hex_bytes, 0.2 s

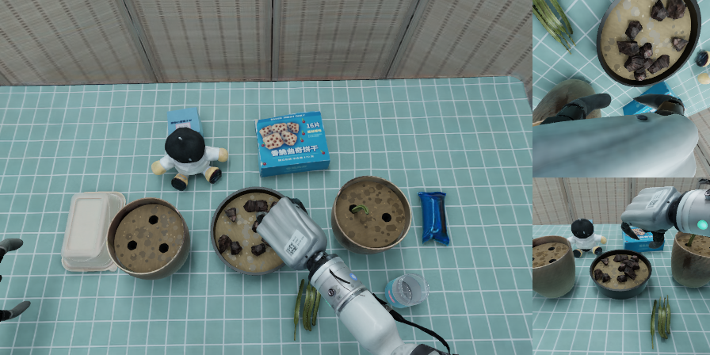R 36 700 194, 10 93 34, -80 -13 58, 29, tips 1 103 121, -9 131 143, -13 84 77, -31 89 70, -47 89 61. L -440 687 101, 35 81 47, -6 -48 87, 96, tips -1 70 144, 10 156 152, 17 85 87, 30 82 75, 47 84 65. Camera 861, -1 92 39, 100 1 0

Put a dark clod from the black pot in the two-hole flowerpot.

9B08A49578D6A1A817A5C800800800800800800800800800800800800800800800800800800800800800021800800800800800800800800800800800800800800800
